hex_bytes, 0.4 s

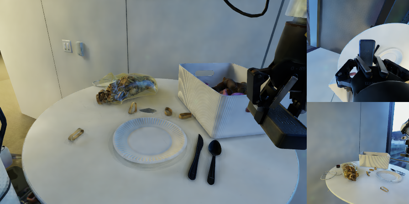R 233 161 278, 2 100 9, -100 2 6, 49. Camera 346, 2 44 90, 100 -4 0

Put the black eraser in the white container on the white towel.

5598637508217BD9FAE66
